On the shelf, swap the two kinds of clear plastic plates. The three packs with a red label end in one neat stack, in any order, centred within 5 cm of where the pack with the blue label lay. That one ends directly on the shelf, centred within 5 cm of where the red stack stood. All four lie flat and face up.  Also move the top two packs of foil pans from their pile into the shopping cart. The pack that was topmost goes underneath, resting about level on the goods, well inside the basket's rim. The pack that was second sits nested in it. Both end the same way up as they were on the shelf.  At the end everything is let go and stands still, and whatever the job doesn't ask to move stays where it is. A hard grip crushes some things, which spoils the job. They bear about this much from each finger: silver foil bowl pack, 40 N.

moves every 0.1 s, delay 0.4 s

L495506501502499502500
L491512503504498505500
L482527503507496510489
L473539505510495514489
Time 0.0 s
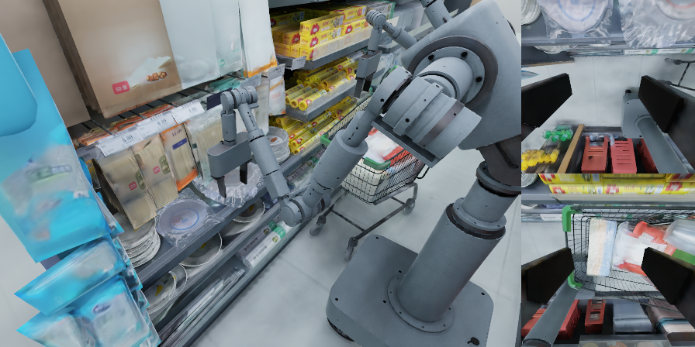C537 R626625583499600502565499576087e702583599 L481649437500600502568499573088e527630388

L469549503512493516486
L465554504514492518489
L469550503513494517488
L474547501511494515490
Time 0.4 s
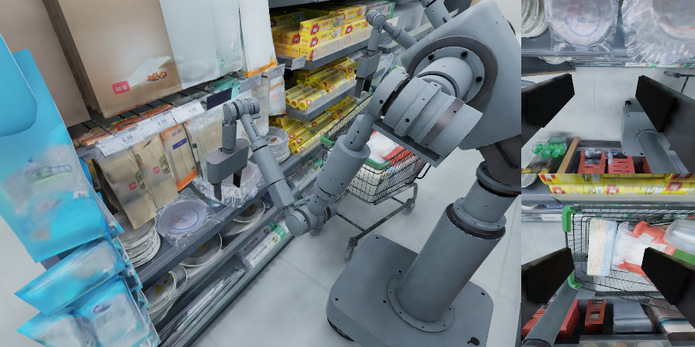C537 R626625583499600502565499576087e702583599 L471659440484598513564500577078e534634379

L485534499506495509494e531506489
L492521499503497505500
L496509501502499502500
hold
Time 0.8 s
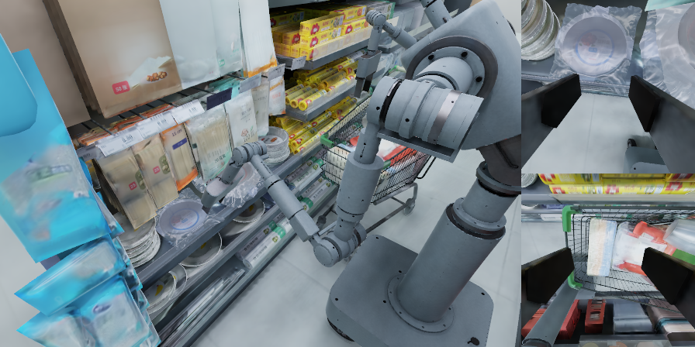C537 R626625583499600502565499576087e702583599 L455678442456585530556500583060e549640365

hold
hold
hold
L495503502500499500500
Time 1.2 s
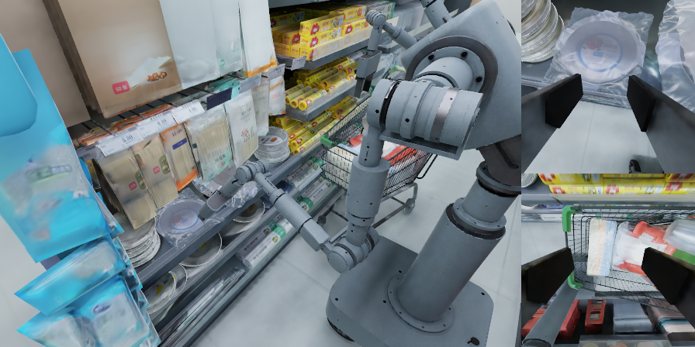C537 R626624583499600502565499576087e702583599 L453684442452582531554500584058e555641363

L490507502500498499500
L481514504499496497500
L473519506498495496500
L475517507498496497500
L481516506499497499500
L487516505
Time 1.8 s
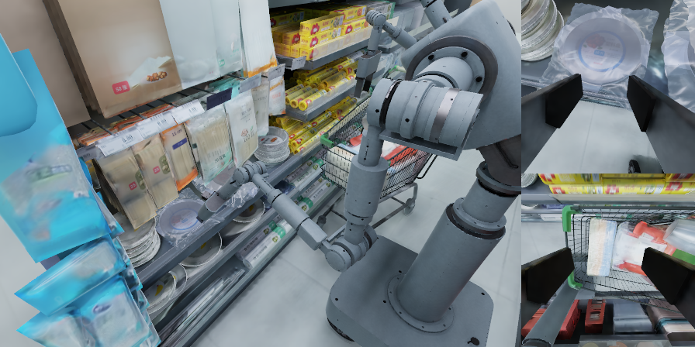C537 R626624583499600502565499576087e702583599 L449688442453584528551500586058e552640365

L491515504499500499500
L494515504
L495515505
L494512504501502502500
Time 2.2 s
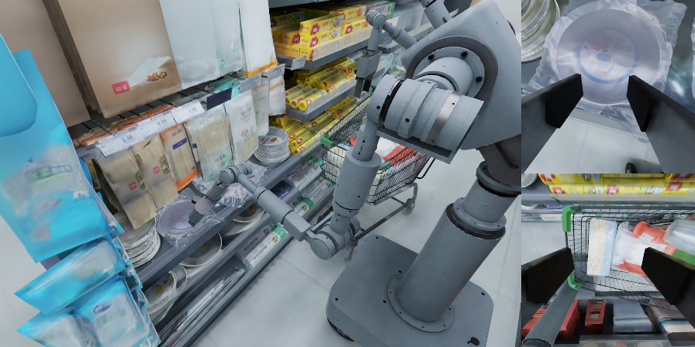C537 R626624583499600502565499576087e702583599 L440696445454585525548500588058e545639371

L493509504503504503500
L493505503504506504500
L493502502504507506500
L493502501504508506500
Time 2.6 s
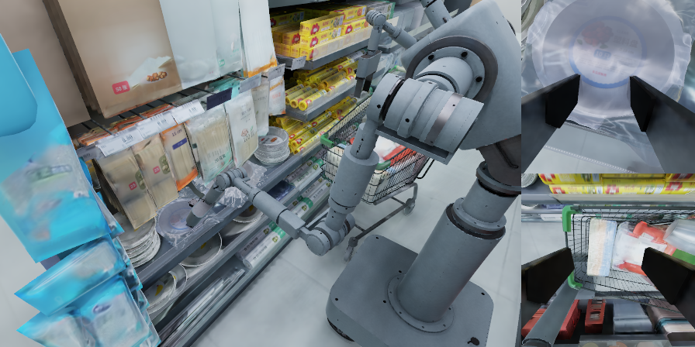C537 R626624583499600502565499576087e702583599 L436701448453584526548499588057e542638372

L493501501504509506500
L492501501504508506500
L492502501504508506500
L492502501504508506500
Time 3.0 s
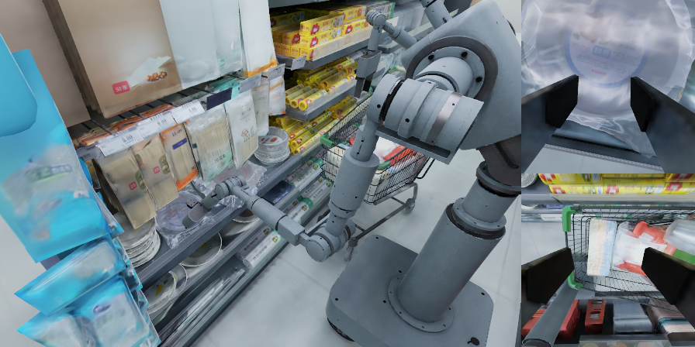C537 R626624583499600502565499576087e702583599 L433701450450578537557498582057e541638366

L493501501504508506500
L494497500503507505500
L496495499502506503500
L504493499499500500500
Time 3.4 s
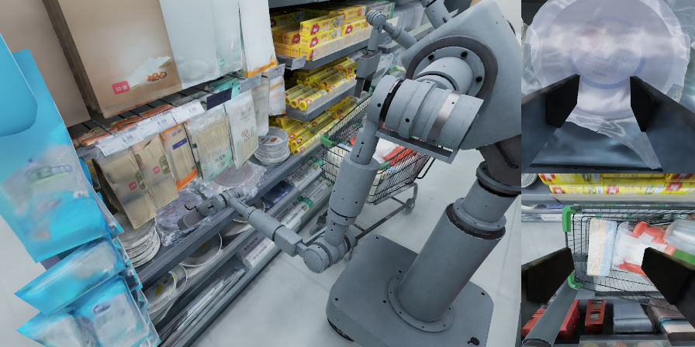C537 R626624583499600502565499576087e702583599 L429701451448570549567498574057e538636358

L511492498496494496500
L517493501495491494500
L521494503494489493500
L521495504494488492500
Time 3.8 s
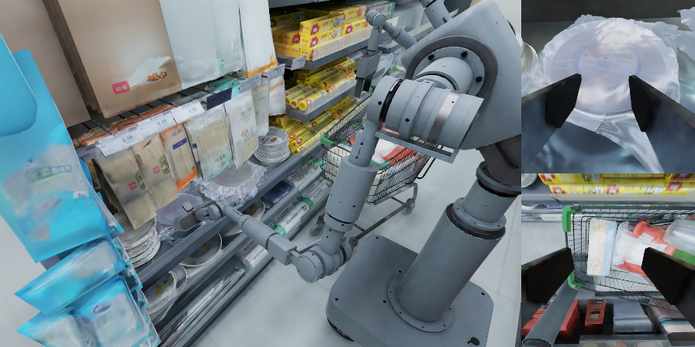C537 R626624583499600502565499576087e702583599 L427700450448567553572501569057e536635354

L522496505494487491500
L517496505496490494495
L513496505497493496495
L507498503498497497500
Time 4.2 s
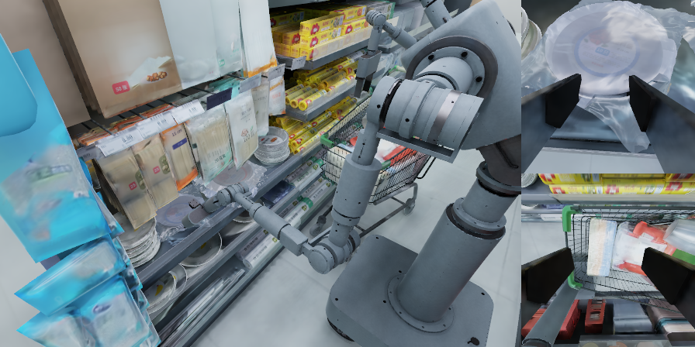C537 R626624583499600502565499576087e702583599 L437699449450578538560500580057e544638363

L502498503
hold
hold
hold
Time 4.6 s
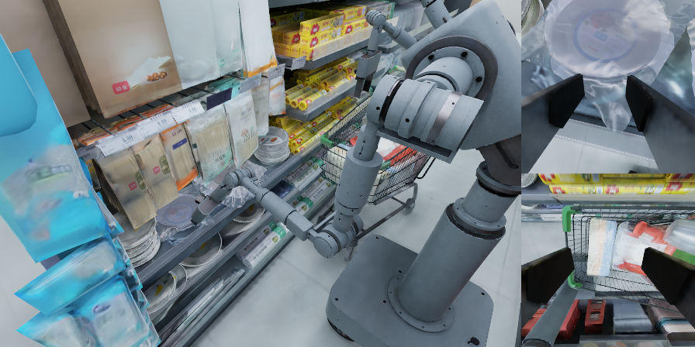C537 R626624583499600502565499576087e702583599 L443698451452583528550500586053e548639373

hold
L500502503
L499505506
L499508506
L500511504
L501511502500499500493
L501510501500499500493
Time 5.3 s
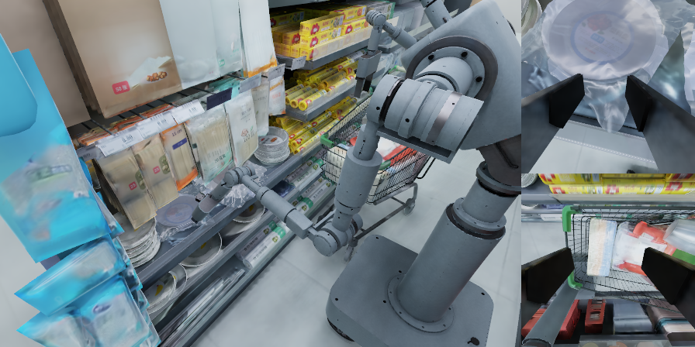C537 R626624583499600502565499576087e702583599 L442698452452583528551500586053e548639374

L501506500500500500460
L500502499500500500460
L500501500500500500470
L500500500500500500480
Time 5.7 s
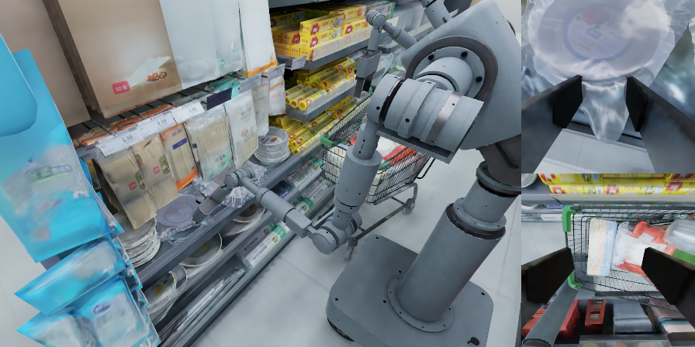C537 R626624583499600502565499576087e702583599 L442702453452583528550500587048e547639375

L500500500500500500480
L500500500500500500480
hold
hold
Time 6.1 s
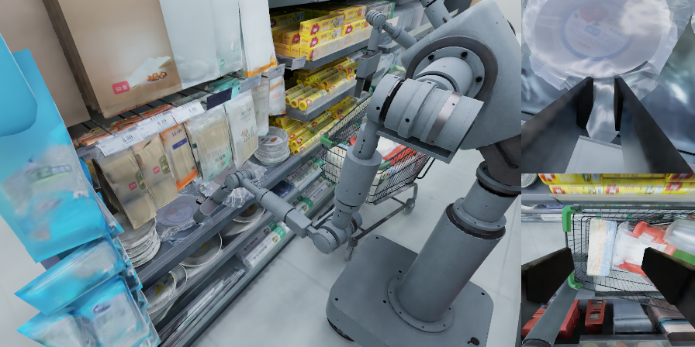C537 R626624583499600502565499576087e702583599 L442702453452583528550500587021e548639375

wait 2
L502496498
L503493497
L505484494
L508475490500500499490
L511465486499501498490
L513457484498502497490
R495503495501499501500e500496502 L515449482496505495490
